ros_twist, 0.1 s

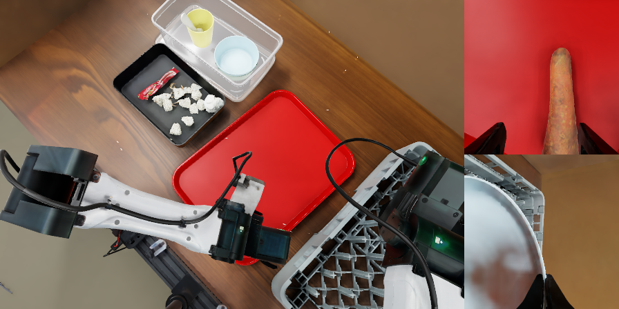R 407 -288 282, 47 -78 -42, 3 -46 89, 3. L 199 28 69, 29 13 -95, 39 -92 0, 51. Camera 142 4 772, 20 18 -96, 70 -72 1

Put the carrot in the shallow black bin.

right_twist: {linear: {x: -0.003, y: 0.001, z: 0.004}, angular: {x: 0.02, y: -0.03, z: 0.03}}
right_gripper: {position: 0.000}
left_twist: {linear: {x: -0.008, y: -0.022, z: -0.007}, angular: {x: -0.02, y: 0.03, z: 0.01}}
left_gripper: {position: 0.052}
